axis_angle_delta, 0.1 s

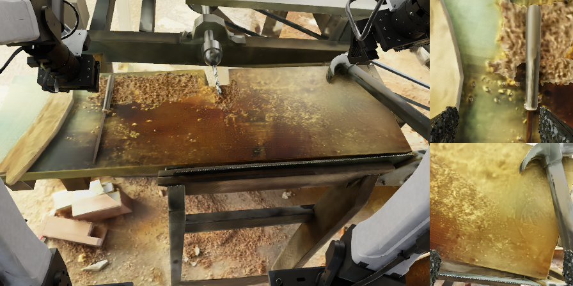R 370 -346 212, 39 2 -92, 23 -97 8, 94. L 443 244 77, 38 2 -92, -4 -100 -3, 63. Camera -68 3 569, 57 -7 -82, -8 -100 3

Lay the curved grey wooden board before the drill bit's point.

right position: 3.2 -2.3 -1.5; rotation: -0.30 -0.36 0.88 5.4
left position: -1.6 1.3 1.4; rotation: -0.02 0.10 -1.00 4.4; gripper: 6.8
